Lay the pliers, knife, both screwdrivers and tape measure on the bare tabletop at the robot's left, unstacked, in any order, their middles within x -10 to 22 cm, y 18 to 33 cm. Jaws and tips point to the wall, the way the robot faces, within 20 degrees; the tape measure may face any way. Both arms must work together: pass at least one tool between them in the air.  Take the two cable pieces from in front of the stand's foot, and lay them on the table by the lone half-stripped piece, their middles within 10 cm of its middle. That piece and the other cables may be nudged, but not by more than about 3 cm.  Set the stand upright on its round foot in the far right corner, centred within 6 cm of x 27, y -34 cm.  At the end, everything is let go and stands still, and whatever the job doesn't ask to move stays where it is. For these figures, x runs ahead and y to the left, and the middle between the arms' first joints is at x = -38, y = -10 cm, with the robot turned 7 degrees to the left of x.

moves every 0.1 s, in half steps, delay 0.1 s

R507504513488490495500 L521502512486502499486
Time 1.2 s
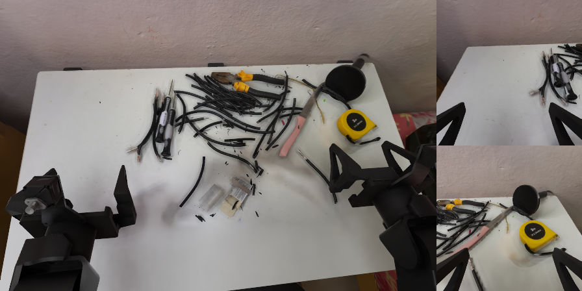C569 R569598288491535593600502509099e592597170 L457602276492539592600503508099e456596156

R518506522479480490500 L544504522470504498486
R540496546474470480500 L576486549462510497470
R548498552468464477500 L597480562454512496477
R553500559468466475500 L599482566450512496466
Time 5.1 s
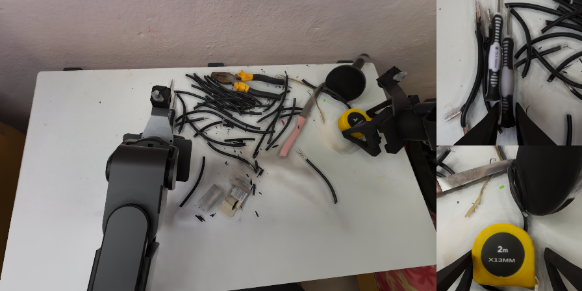C569 R582615306470586540579499562073e620575213 L484615290504588548600499493019e461593194

R484510501498500502460 L502504500498502502494
R486510501498500502460 L502504500498500500481
R486510499498500502460 L502504500498500500482
R486508499498500502460 L500504500498500500482
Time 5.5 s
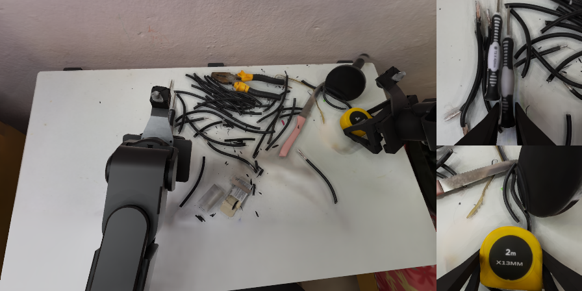C569 R582615306469586540579499562062e620575213 L484615290504588548600500492018e459593194

R486510499 L502504500
R486508499 L502504500
R486510499 L502504500
R486510499 L502504500
R486510499 L502504500
R486510499 L502504500
R486510499 L502504500
R486508499 L502504500
R486508499 L502504500
R486510499 L502504500
R486508499 L502504500
R486510499 L502504500
R485490507 L503484508
R487470513 L503464514
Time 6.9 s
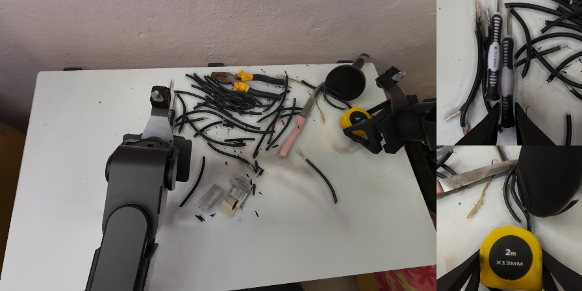C569 R582615306470587540579499562062e620575213 L484615290504588547600500492018e459592194

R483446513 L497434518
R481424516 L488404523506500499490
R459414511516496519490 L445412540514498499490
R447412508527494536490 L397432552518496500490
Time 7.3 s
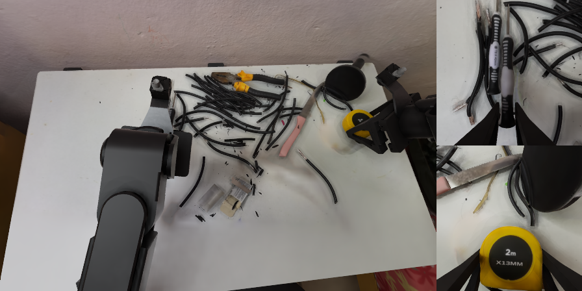C569 R581611305469588535579503561062e619575213 L484610290505591541600499490015e457590198

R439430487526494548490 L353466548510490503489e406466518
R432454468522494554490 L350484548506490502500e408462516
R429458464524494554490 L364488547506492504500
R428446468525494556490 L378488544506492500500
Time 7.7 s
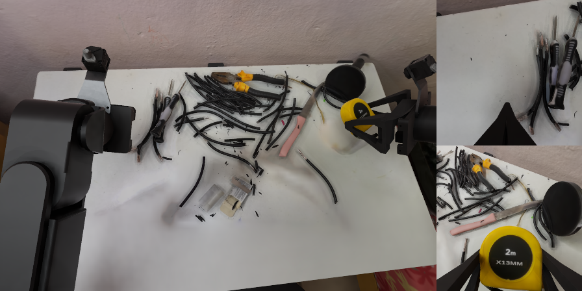C569 R570600302441567546573519566062e618579207 L460607298504590544600499493000e444585202

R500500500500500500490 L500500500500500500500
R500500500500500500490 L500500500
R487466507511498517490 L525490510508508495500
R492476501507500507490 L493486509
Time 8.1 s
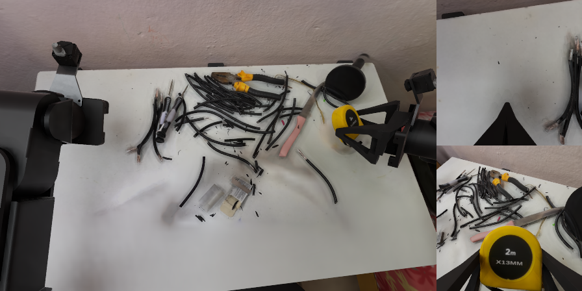C569 R565599299431556547568527568062e616583203 L453609300504590543600499494000e439582203

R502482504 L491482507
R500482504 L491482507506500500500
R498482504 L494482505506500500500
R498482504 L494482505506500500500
